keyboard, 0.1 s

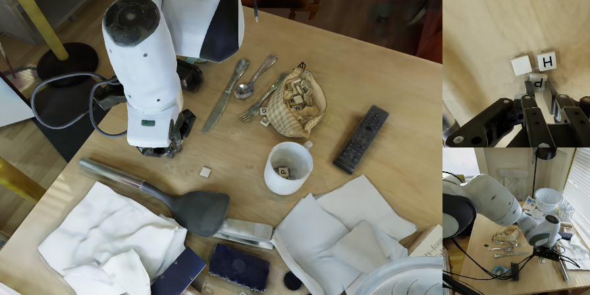R -109 582 307, 0 100 0, 74 0 67, 18. Camera 596, 0 88 47, 100 0 0

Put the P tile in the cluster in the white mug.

> r13 x18
